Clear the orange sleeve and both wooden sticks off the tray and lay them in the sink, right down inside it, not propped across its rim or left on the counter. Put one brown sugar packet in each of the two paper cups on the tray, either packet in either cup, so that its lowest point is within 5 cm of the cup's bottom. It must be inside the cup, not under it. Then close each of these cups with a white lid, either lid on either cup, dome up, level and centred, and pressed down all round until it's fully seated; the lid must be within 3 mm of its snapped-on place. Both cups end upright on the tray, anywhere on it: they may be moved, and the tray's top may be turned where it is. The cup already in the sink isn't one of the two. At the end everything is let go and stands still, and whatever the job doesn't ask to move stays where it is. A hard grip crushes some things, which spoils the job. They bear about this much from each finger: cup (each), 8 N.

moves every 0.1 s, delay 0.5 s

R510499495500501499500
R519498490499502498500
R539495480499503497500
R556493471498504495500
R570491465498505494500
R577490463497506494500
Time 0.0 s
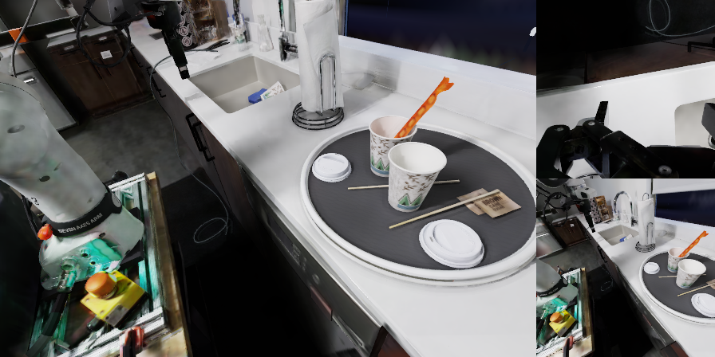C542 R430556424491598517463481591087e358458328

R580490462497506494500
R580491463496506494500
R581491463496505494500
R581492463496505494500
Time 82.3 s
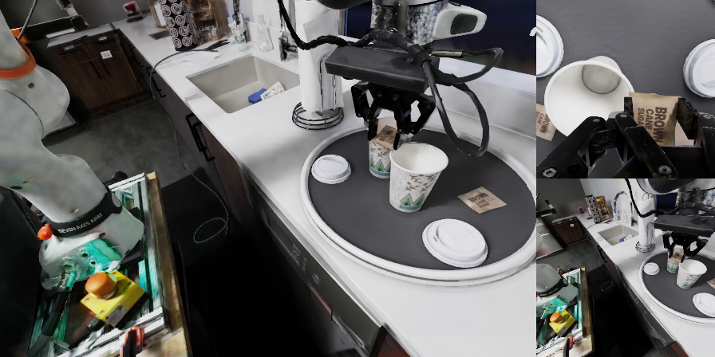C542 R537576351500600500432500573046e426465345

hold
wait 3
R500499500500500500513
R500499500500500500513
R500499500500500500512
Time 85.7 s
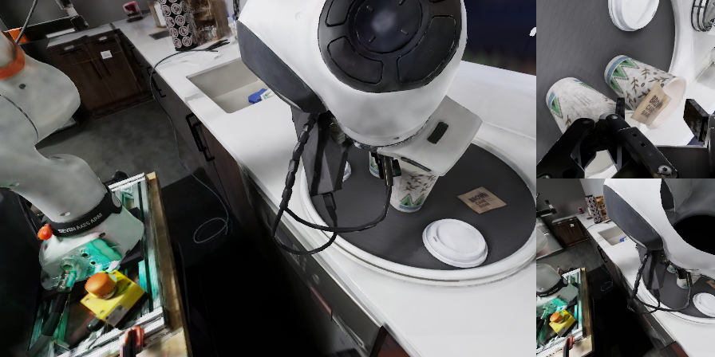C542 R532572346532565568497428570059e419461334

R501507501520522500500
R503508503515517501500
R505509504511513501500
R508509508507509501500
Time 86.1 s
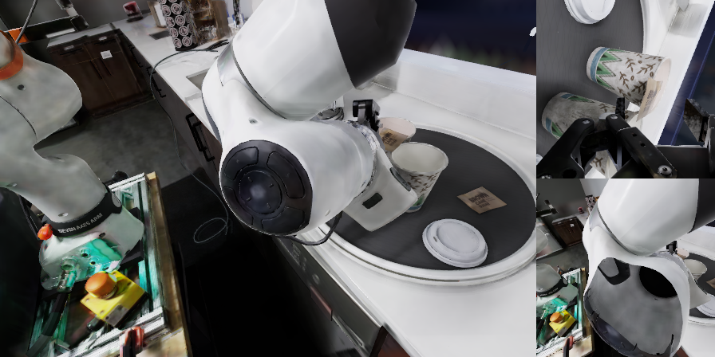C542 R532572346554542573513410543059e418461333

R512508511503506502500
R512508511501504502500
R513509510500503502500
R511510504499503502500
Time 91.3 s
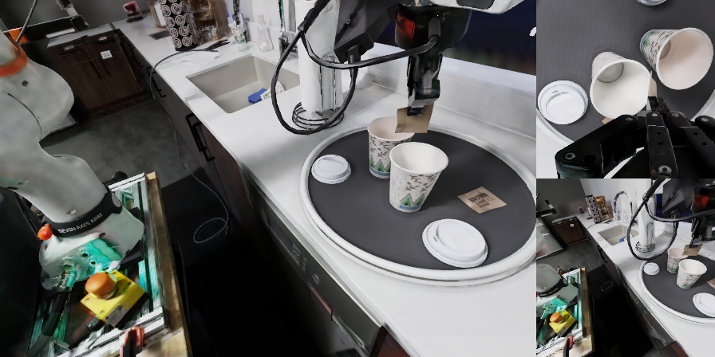C542 R545557343512598515525482595002e421462341

R500510495497501506497
R499510496497501505497
R498510497498501505497
R499509498498500504497
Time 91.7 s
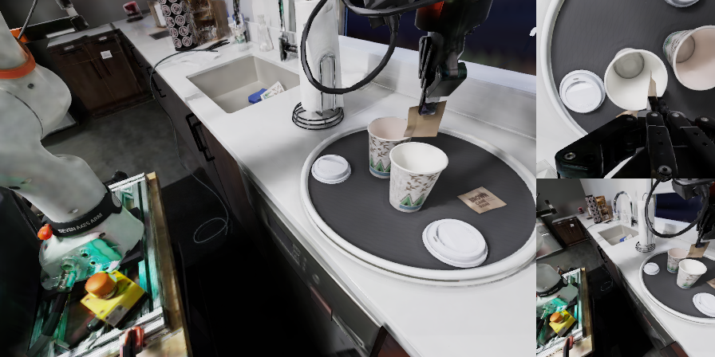C542 R548557341504600503520496598002e427465343

R500507499
R501503499
hold
hold
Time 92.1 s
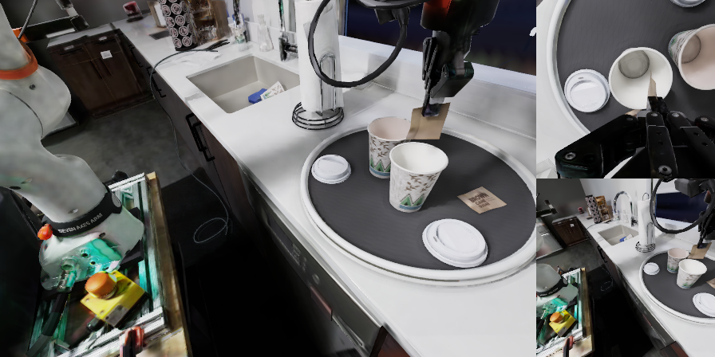C542 R548558340502600501520498598002e429466343

R499498500
R498499501
R498500501
R498500501
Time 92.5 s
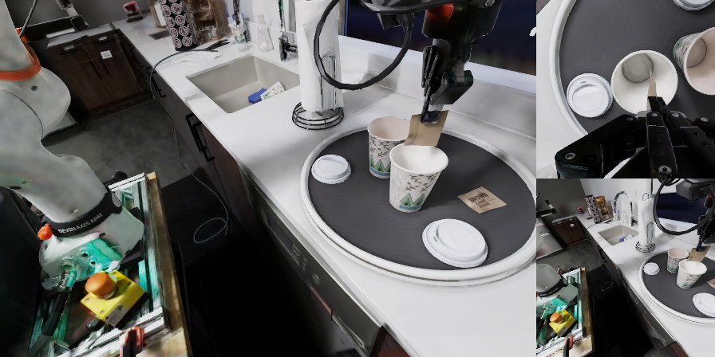C542 R548560340499600500520500598002e431468343

R498500501
R498500500
R498500500
R498500500
R498500500
R498500500
R498500500
R498500500
R498500500
R498499500
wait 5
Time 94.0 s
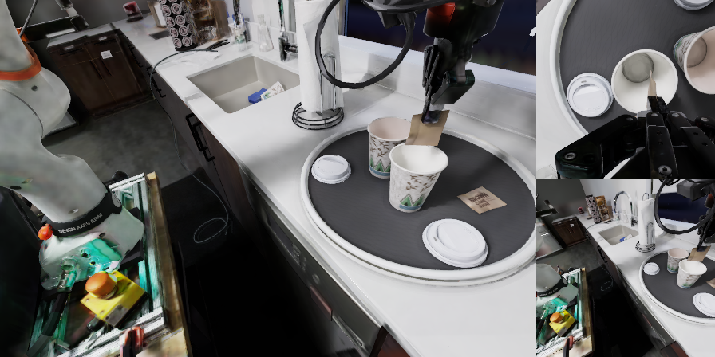C542 R548560340499600500520500598002e431468343

hold
hold
R502511500
R502521500
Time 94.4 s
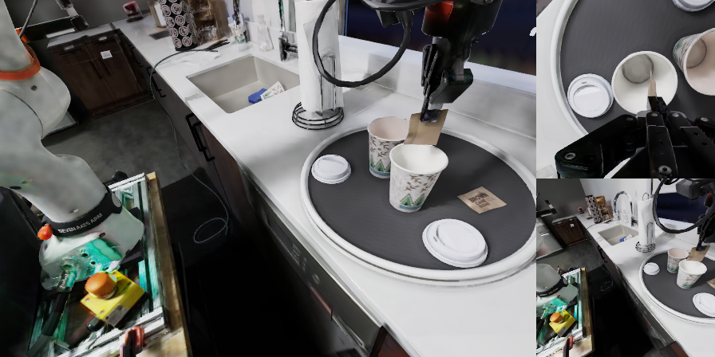C542 R548559340499600500520500598002e430467343

R503534500
R504544500
R505551501
R506554501
R507550502
R507545503
R507534503
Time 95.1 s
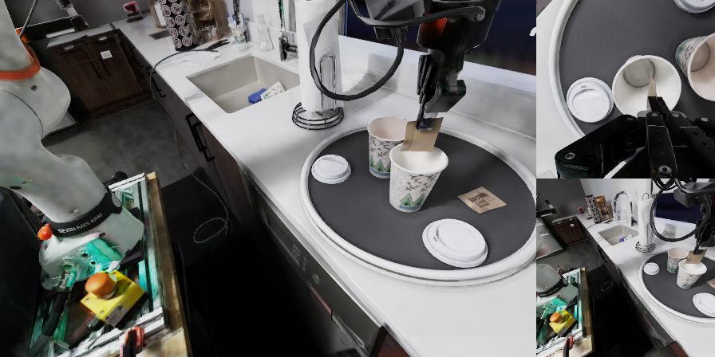C542 R547565340499600500520500598002e431468344

R507525504
R507515504
R507508504
R507505504
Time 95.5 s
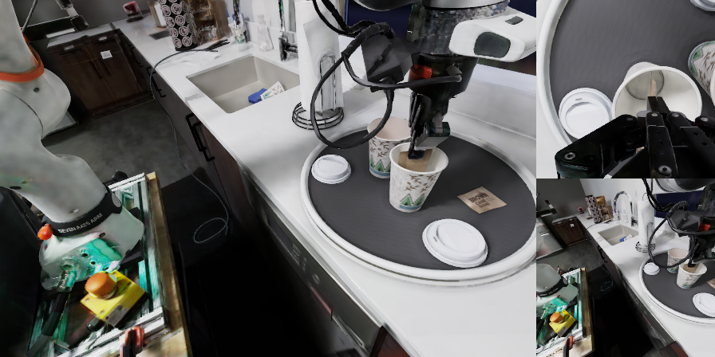C542 R546580339499600499520501598002e435471344

R507504504
R506504504502500499514
R505504503501500499509
R505502502501500500508
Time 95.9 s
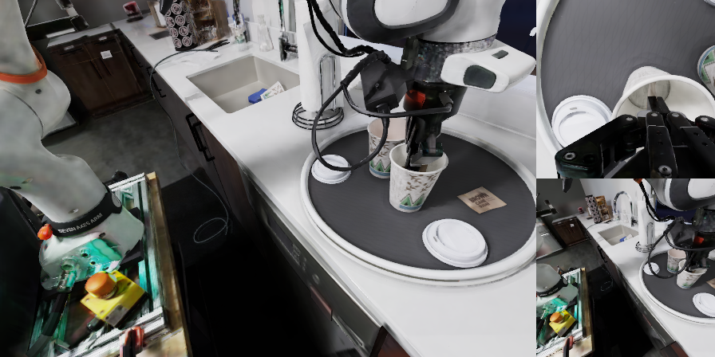C542 R546585339498600499520502598002e437472344

R504501501
R503499500
R502499500
hold
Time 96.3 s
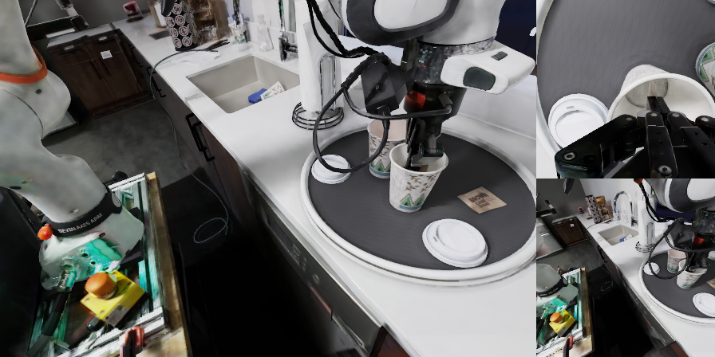C542 R547586340500600500520500598011e437473344

hold
hold
R498499500
R498499500
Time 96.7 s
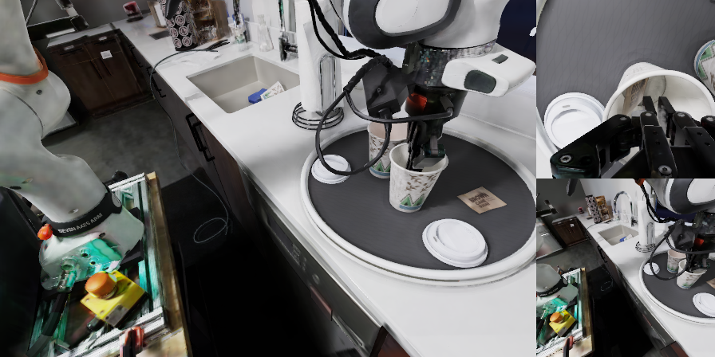C542 R548587340500600500520500598011e438473344

R498499500
hold
hold
hold
hold
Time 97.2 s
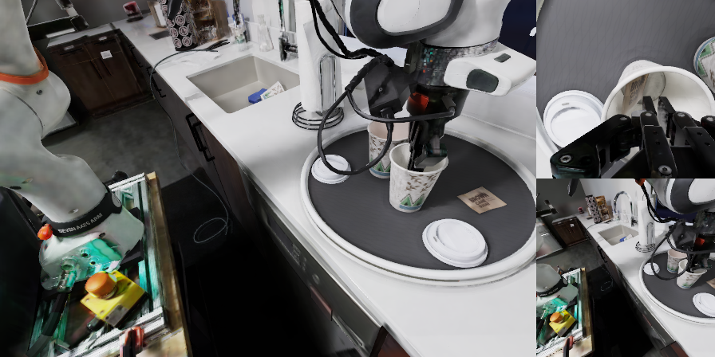C542 R548586340500600500520500598011e438474344

R500488499
R500476499
R500460499
R499448499
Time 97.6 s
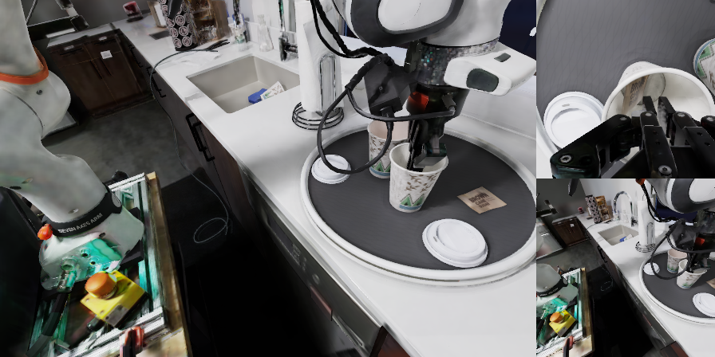C542 R548586340499600500520500598011e438474344

R504451497500497499500
R510460495500494499500
R525480491499489499500
R538497488499484500500
R554512486499479500500
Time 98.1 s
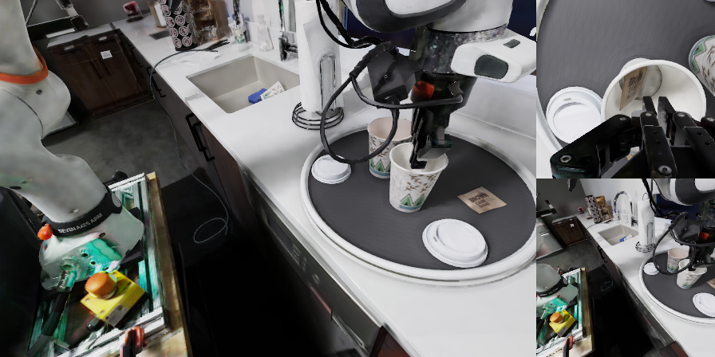C542 R549579341499600501520500598011e437473344

R567522485499475500500
R569532485499476500540
R566538486499477500540
R553547488499482500540
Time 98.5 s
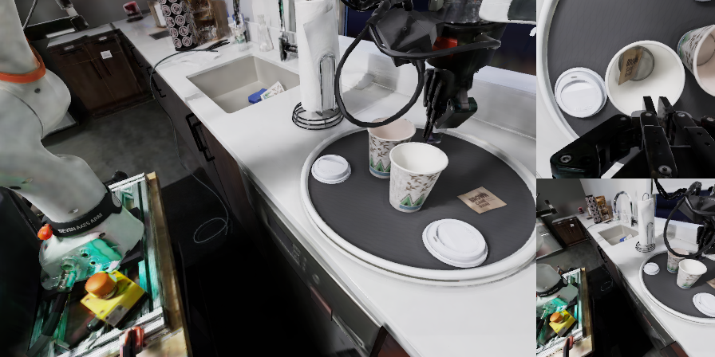C542 R554568340500600501511499599011e438474343

R542554490499485499540
R528554493498490499533
R518551494498493499525
R513538496498496498516
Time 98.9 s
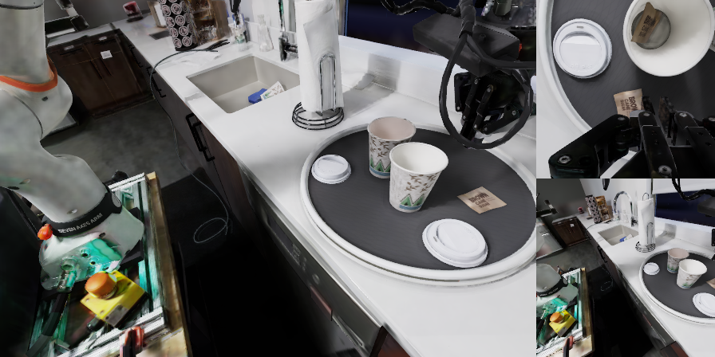C542 R569574337499600501487499599022e450488342

R512526496498497497507
R510513495498498497500
R509505495498498497500
R509500495498499497500
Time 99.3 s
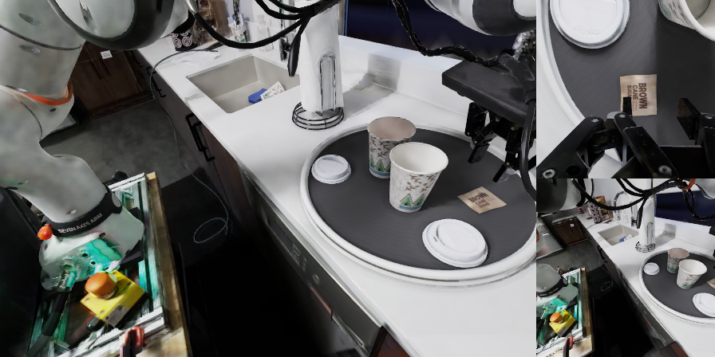C542 R577591336497600502475497597057e459504340

R508500495498499497500
R507501496498499497500
R506502496498499498500
R505503496498500498500
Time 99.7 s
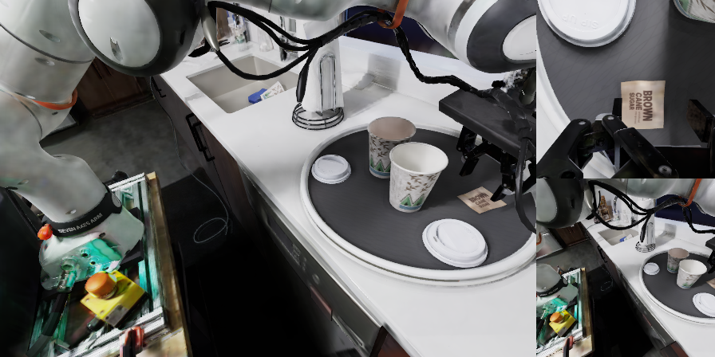C542 R578597336497600502473497596064e461509340

R503502497
R502502498
hold
hold
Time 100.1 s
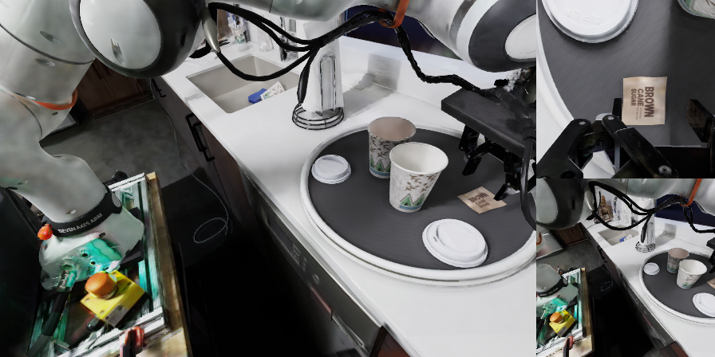C542 R579597335498600502472498596064e461509340

hold
hold
R499506501
R499512501500500500500
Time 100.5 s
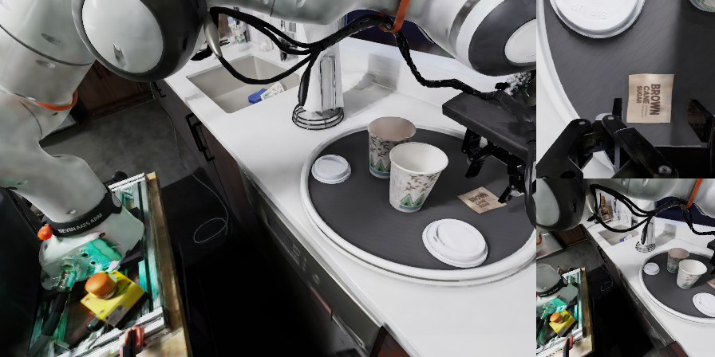C542 R580597334500600501471499596064e461510339

R499513501
R499515501
R499514501
R499512501499499500500
R499511501
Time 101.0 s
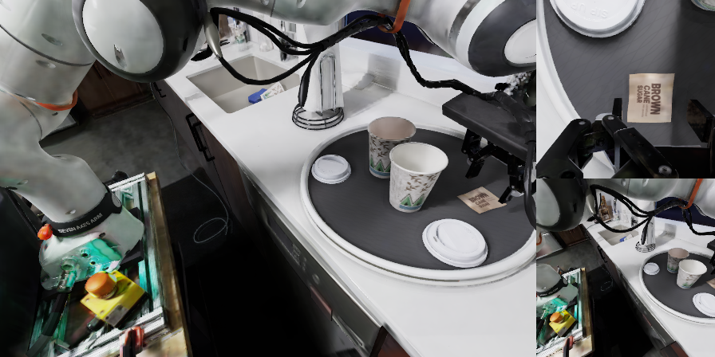C542 R580598335500600501472499596064e462510339

R499508501
R498508501
R498509501
R498508502
